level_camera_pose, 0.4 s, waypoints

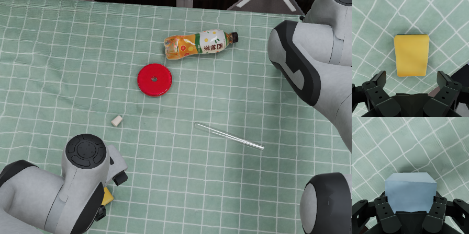R 329 1018 454, 1 100 2, -64 2 -77, 60. L -222 1009 89, -21 97 -15, 57 -1 -82, 85. Camera 1088, 0 96 28, 100 0 0
R582755363501600502436502423060 L445752272479597485557499418085

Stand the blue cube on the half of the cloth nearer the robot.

R582750361500600499436500424020 L445752272479597485557500418085
